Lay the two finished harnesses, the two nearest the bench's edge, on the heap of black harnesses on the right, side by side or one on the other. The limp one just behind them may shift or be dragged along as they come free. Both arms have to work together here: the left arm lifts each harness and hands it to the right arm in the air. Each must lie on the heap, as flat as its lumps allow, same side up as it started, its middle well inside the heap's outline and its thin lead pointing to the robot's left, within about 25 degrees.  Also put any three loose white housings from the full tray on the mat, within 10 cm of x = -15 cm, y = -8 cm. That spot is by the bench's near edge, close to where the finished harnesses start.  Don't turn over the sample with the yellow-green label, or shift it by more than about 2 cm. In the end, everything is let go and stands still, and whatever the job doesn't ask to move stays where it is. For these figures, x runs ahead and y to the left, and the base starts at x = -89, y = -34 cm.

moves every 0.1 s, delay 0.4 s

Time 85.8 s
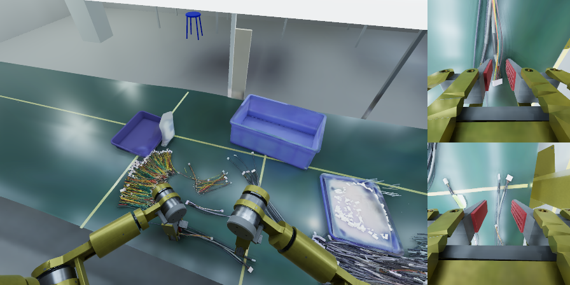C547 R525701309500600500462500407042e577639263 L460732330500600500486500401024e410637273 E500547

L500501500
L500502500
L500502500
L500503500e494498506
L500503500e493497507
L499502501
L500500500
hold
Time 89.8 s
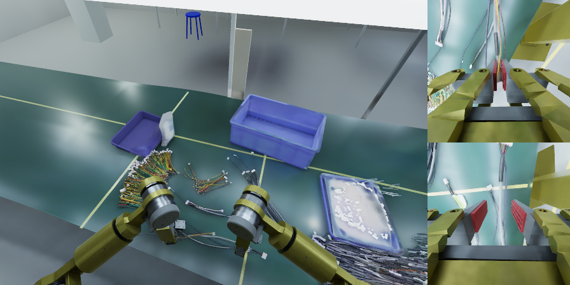C547 R525701310500600500462500407042e577639263 L462699314500600499510499401007e412639267 E500547

R500500500500500500491
R500500500500500500491
R500500500500500500491
hold
hold
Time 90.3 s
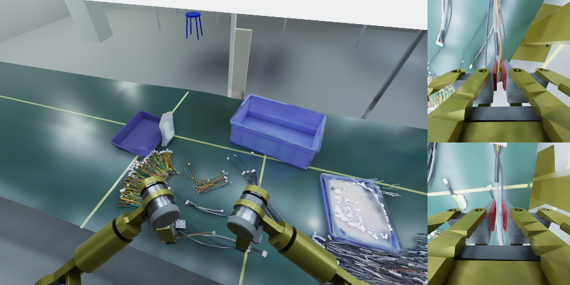C547 R525701309500600500462500407010e577639263 L463699315500600500511500401007e412639267 E500547

hold
hold
L500500500500500500519
L500500500500500500519
L500500500500499500516
L500500500500499500505
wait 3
L500487500
L500473500
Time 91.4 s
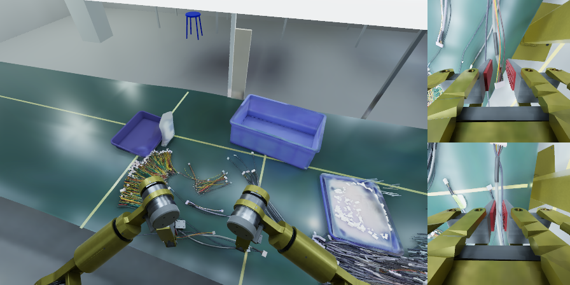C547 R525701309500600500462500407010e577639263 L463699314500600500510500401024e412639267 E500547

L489470516
L476471532
L472470537e482483536
L472469537e479480537
L483482523
L497495507
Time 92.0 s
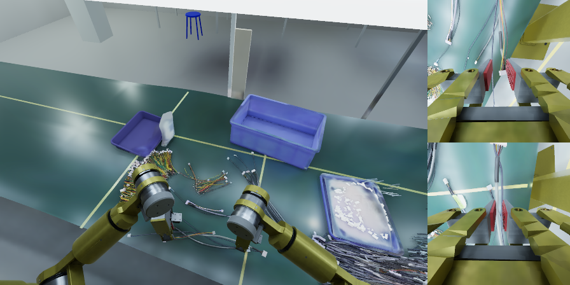C547 R525701309500600500462500407010e577639263 L459689318500600499510499401024e413637272 E500547

hold
hold
hold
R507504501e504502500
R527513503497499498491e516504501
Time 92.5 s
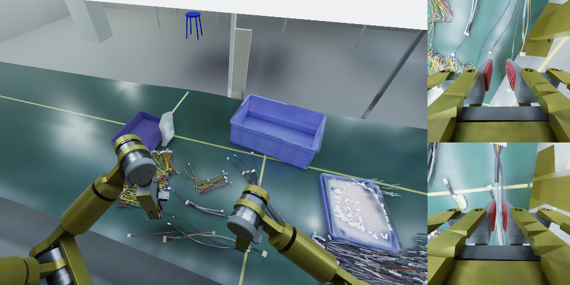C547 R525701309500600500462500407010e578639263 L450680330500600500511500401024e407631283 E500547

R553524505494497496491e529506503
R575529509492497496491e542506503
R593528512492497497491e552505503
R607522516494498498491e559501502
R615513519495499498491e562496502
R615501521497499499491e561491503
R610490522501499500491e558487501
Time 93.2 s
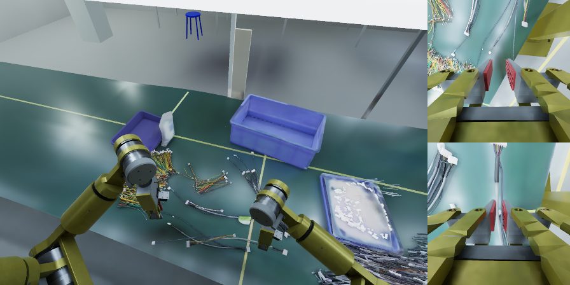C547 R550712312505599490467492406010e592641264 L450679330500600500511500401024e407631283 E500547

R600482521503500500491e552485499
R584479519504500499491e542485499
R562480515504499499491e531487499
R536486509e518492499
R514495503e507497500
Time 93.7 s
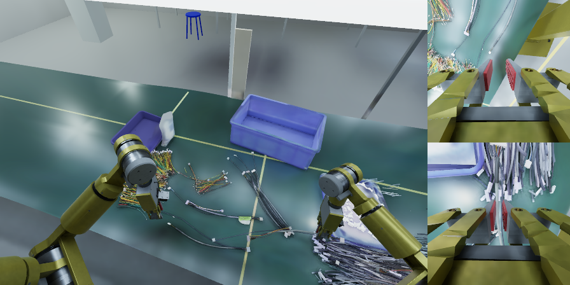C547 R609713323506599485471488405010e622638264 L450679330500600500511500401024e407631283 E500547

R503499501
hold
hold
hold
R506502499e502500497
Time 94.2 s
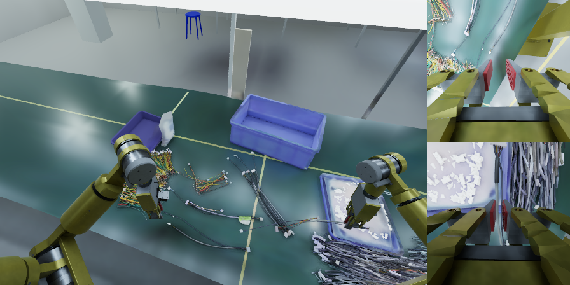C547 R631706329507599490472492404010e635633264 L450679330500600500511500401024e407631283 E500547

R521506496500501500491e506499495
R540510491498503500491e511497492
R558513484497504501491e515495490
R572513479498505501491e518493487
R581512472499506500491e520492485
R586511465500507501491e521490484
R586508460502507502491e521489484
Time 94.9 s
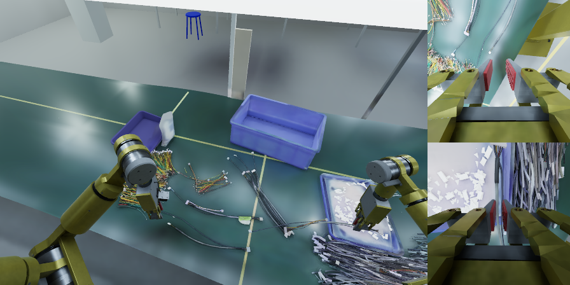C547 R644709327506599489470491405010e639631262 L450679330500600500511500401024e407631283 E500547

R581504458503507501491e520488484
R573501457504507501491e518488486
R565499459506506501491e516489487
R554498463506506500491e513490489
R542498469505505500491e511491491
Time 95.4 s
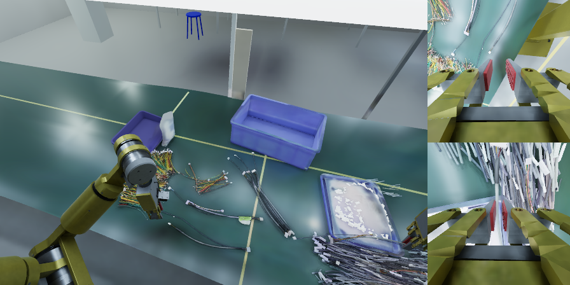C547 R688715310502599489461491408010e649627255 L450679330500600500511500401024e407631283 E500547

R530498478504503500491e508493494
R517498487503502500491e504496496
R506499495e501499498
hold
hold
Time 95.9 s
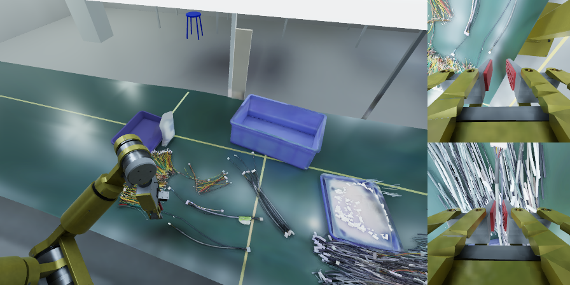C547 R718715291500600499453499412010e656621249 L450680330500600500511500401024e407631283 E500547

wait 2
R500506501
R500512501
R499514500
R499514500
R499514500
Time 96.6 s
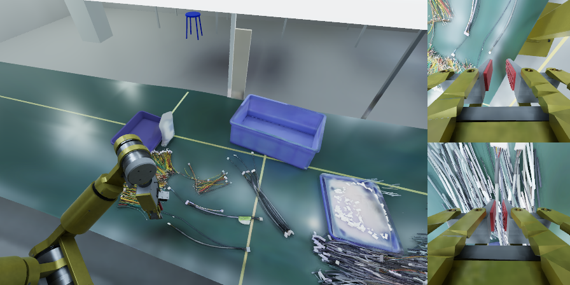C547 R721715288500600501452501412010e657620248 L450680330500600500511500401024e407631283 E500547

R499514500
R499508500
R500504500
R500504500
R500502500499500499514
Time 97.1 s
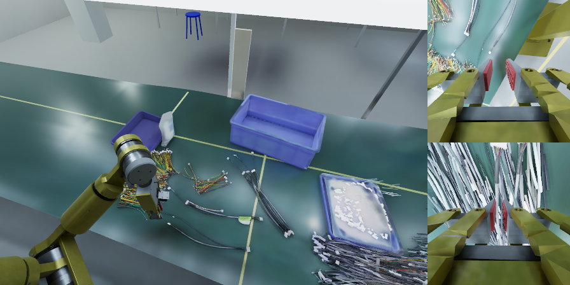C547 R722722288501600500452501412010e657620249 L450680330500600500511500401024e407631283 E500547

R500501501500500499514
R499501501500500500513
R499500500500500500505
R500500500
hold
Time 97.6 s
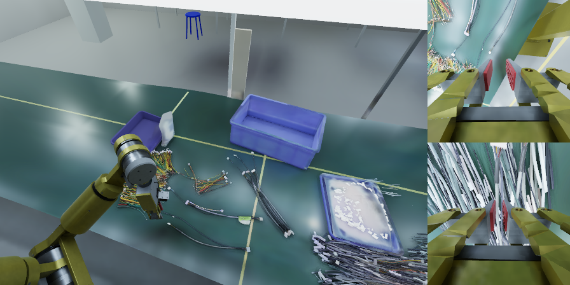C547 R722724288501600500452501412014e657620250 L450679330500600500511500401024e407631283 E500547

hold
R500485500
R500470500
R487468515500500500509
R473470529500500500509
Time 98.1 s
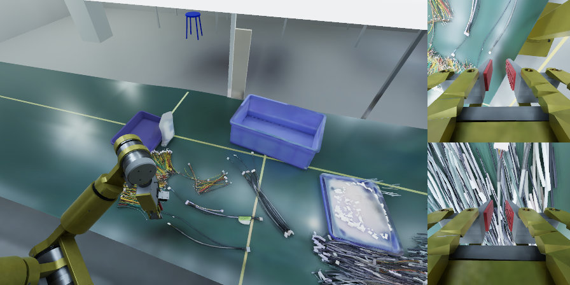C547 R722724289501600501452501412021e656621250 L450679330500600500511500401024e407631283 E500547

R468472534501499500507
R468472534
R468471534
R468471535
R483484520
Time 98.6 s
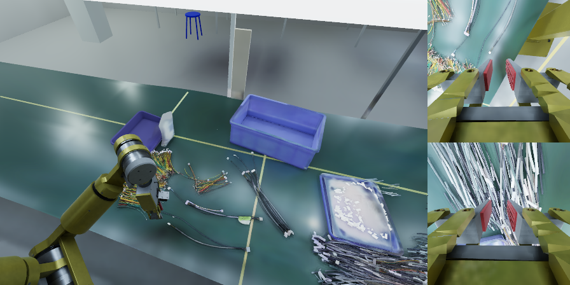C547 R714710296501600500452500412027e654623250 L450679330500600500511500401024e407631283 E500547

R496497505
R500500500
hold
hold
R491508509499497501500e496501507
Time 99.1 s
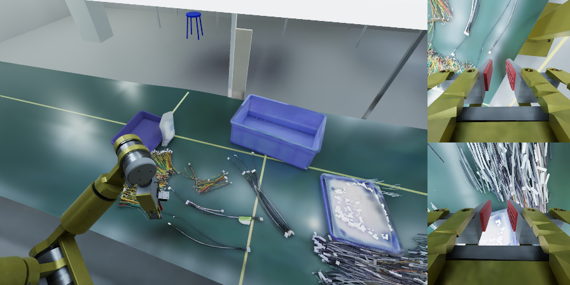C547 R700697311501600501453501412028e649625257 L450679330500600500511500401024e407631283 E500547

R467526533499488503500e485504523
R438540562499476504500e471505540
R416540582499468502500e462500553
R410529589501465500500e458495555
R421514579503468499500e462490548
R449503551502480498500e475491530
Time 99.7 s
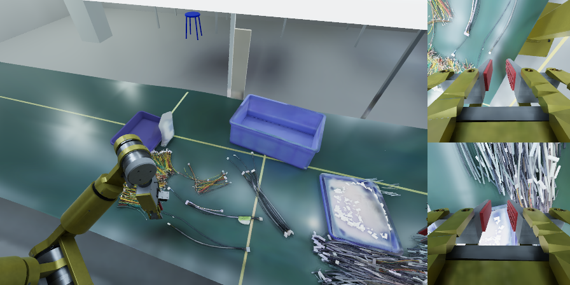C547 R691705320499600499465498406028e644626263 L450679330500600500511500401024e407631283 E500547

R479500520501492499500e491496512
R497499503
hold
hold
hold
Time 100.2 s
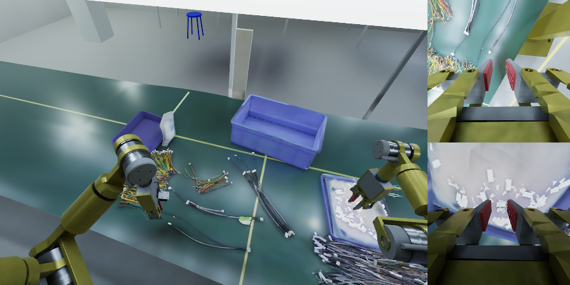C547 R654715356500600501515501401028e627623285 L450680330500600500511500401024e407631283 E500547

hold
R499506498e500501499
R498518493e498504495
R498520491e498505494
R499510494e500502498
R500502498
hold
